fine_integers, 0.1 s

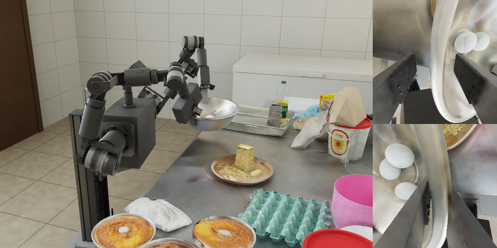R 396 -92 240, 17 47 -86, -29 -81 -50, 8. L 408 142 259, 14 -42 -89, 22 -87 45, 45. Base. Head 0 44. Camera 658 -1647 806, -18 92 -34, 98 19 0
39649,-9161,23952,-25815,4496,-1146,817,40778,14239,25925,26624,3405,1192,4525,0,0,0,5,7687

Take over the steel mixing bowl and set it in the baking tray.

39629,-9188,23962,-25820,4472,-1133,0,40850,14146,25670,26626,3416,1193,4453,-1,1,-2,0,7659
